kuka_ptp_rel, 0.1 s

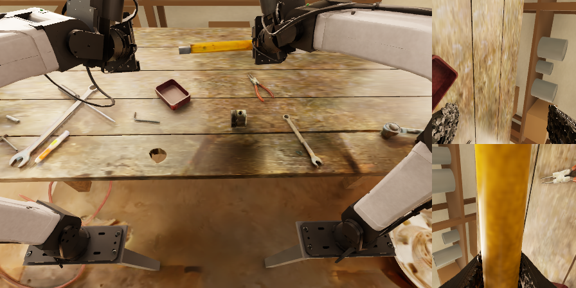R joints 28 98 79 -23 18 105, 453 -131 206, 77 5 -63, -63 -6 -77, 25. L joints -25 82 67 -23 -26 -108, 406 199 241, 83 9 -55, 55 3 83, 69. Camera -81 1 561, 53 -2 -85, -2 -100 1

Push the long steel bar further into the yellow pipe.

R: PTP_REL {A1 -1.92, A2 0.09, A3 0.33, A4 -1.52, A5 -2.85, A6 -2.34}
R: GRIP(0.0)
L: PTP_REL {A1 2.70, A2 -1.30, A3 -0.95, A4 0.16, A5 2.16, A6 1.62}
L: GRIP(70.0)
